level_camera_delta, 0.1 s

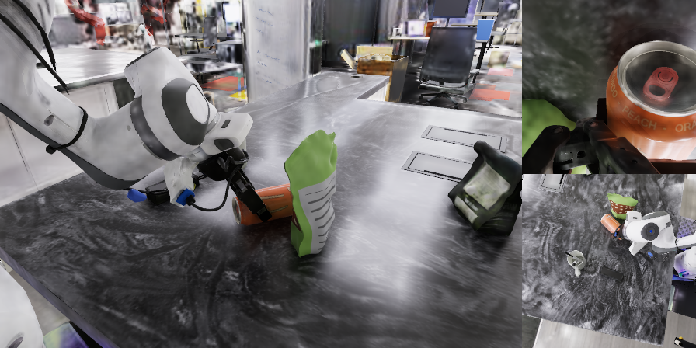R -15 376 564, 46 88 14, -35 3 94, 67. Camera 409, -1 47 88, 100 3 0

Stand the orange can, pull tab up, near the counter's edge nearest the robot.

R493454498481489502460
